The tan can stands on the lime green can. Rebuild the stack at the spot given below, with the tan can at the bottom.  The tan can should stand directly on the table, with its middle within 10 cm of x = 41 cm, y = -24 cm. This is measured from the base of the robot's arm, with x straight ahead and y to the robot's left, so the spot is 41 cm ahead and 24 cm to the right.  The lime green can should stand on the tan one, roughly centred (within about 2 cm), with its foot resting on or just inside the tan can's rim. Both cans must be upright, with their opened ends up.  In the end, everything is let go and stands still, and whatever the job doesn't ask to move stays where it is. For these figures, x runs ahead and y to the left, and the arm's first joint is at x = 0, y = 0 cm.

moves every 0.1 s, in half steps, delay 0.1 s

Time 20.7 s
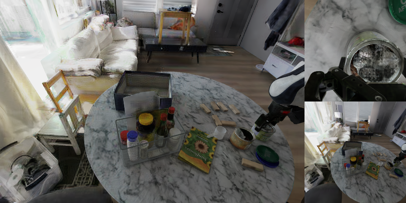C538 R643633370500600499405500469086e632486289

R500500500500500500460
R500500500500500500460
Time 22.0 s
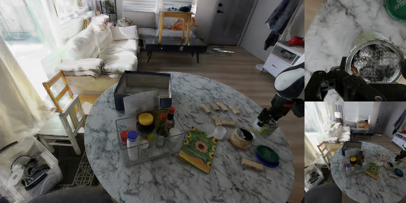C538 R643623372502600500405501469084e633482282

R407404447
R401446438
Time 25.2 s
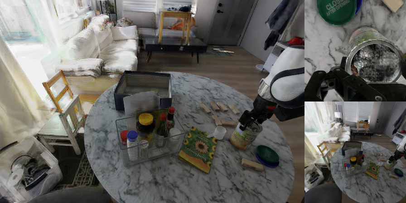C538 R611618357501600500405501469084e632476270

hold
R500500500499500501514
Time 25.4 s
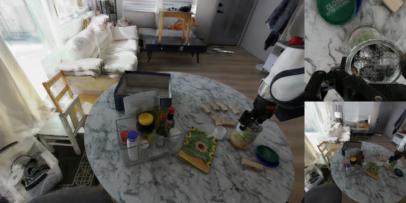C538 R611618357501600500405501469084e632476270

hold
hold
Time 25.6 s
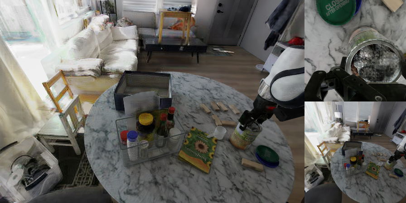C538 R611618357501600500405501470085e632476270

hold
hold
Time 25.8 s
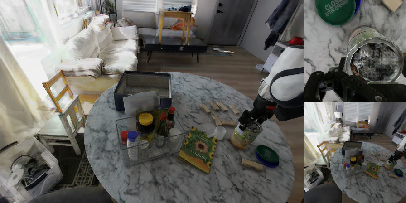C538 R611618357500600500405500470087e632476270

hold
hold
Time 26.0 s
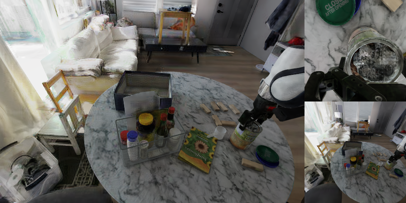C538 R611618357500600500405500469087e632476270

hold
hold
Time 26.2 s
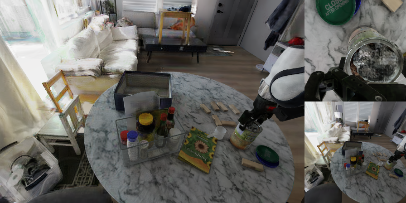C538 R611618357500600500405500469087e632476270

hold
R503480500
R503460500
R503438500
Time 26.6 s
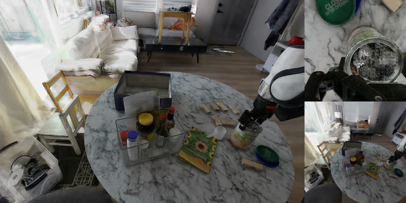C538 R610617357500600500405500469087e632476270

R504420496
R512404481
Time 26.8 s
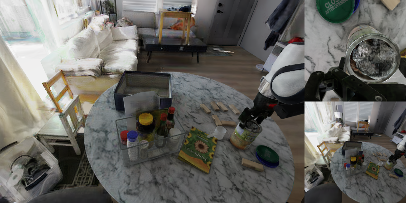C538 R610614358499600500405499469087e633476268

R521396464
R527406451
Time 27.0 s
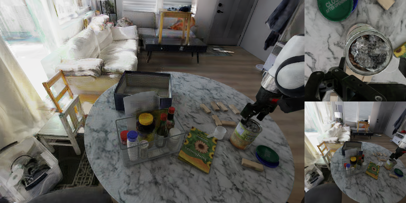C538 R609607357498600499405498468087e636474263

R531418441
R529448450
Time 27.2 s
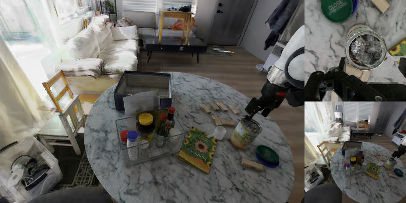C538 R610601356498600499405498468087e639473259

R525472460501504496500
R521488473503502494500
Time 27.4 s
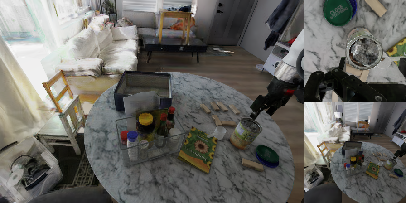C538 R611597353498600499405498468087e642472254

R518496481501502493500
R517498486501502493500
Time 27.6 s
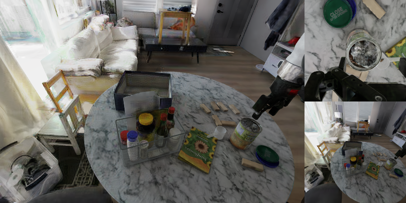C538 R611597352497600500405497468087e643472252

R515498490501504493500
R513496490
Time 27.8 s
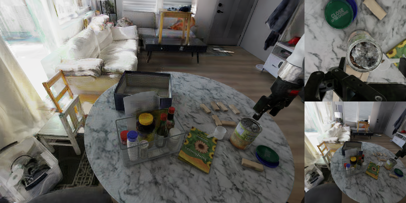C538 R612597351499600500405499468087e643472252

R507496493
R503496494
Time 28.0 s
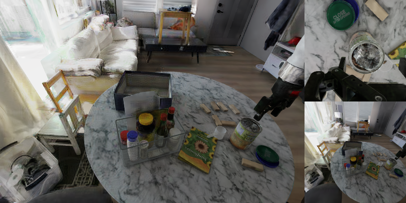C538 R613597350500600500405500469087e644472251

R501498496
hold
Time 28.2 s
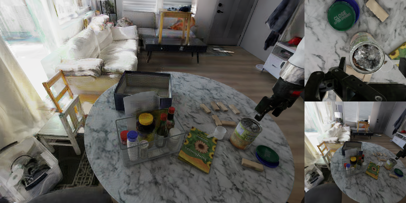C538 R613596350500600500405501469087e644472251

hold
hold
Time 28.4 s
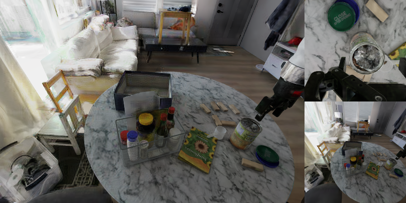C538 R613596350500600500405501469087e645472250

hold
hold
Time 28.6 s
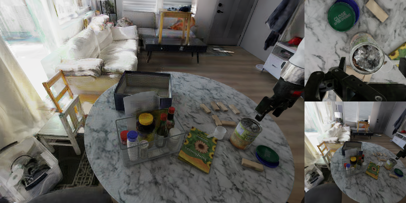C538 R613596350501600500405501469087e645472250

hold
hold
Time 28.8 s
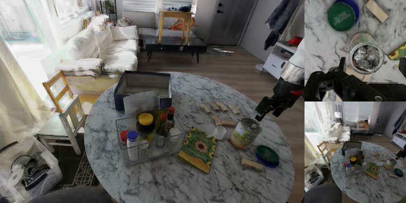C538 R613596350501600500405501469087e645472250

hold
hold
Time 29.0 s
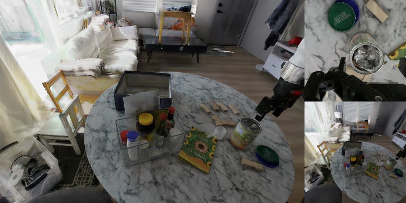C538 R613596350501600500405501469087e645472250

hold
hold
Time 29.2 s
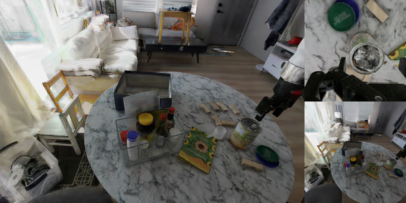C538 R613596350501600500405501469087e645472250

hold
hold
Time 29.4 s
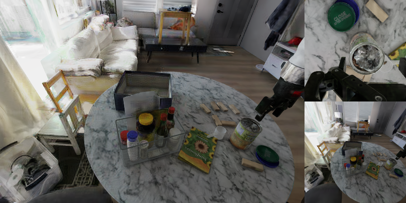C538 R613596350501600500405501469087e645472250

done
